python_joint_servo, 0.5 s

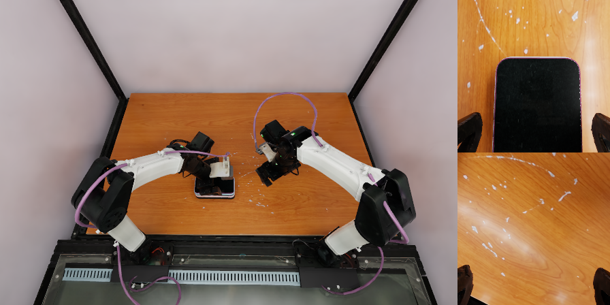R joints 33 89 69 -62 0 0, 249 -141 119, 10 7 -99, 56 -83 -1, 87. L joints -35 96 56 -33 24 51, 243 56 63, -1 -50 -87, -100 -1 1, 82. Camera -115 2 857, 52 2 -85, 1 -100 -2
right.servo_j([0.579, 1.561, 1.198, -1.081, 0.002, -0.005])
right.gripper.move(0.087)
left.servo_j([-0.610, 1.668, 0.977, -0.576, 0.424, 0.892])
left.gripper.move(0.082)

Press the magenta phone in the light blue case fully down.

right.gripper.move(0.089)
left.servo_j([-0.657, 1.695, 1.113, -0.809, 0.251, 0.887])
left.gripper.move(0.042)
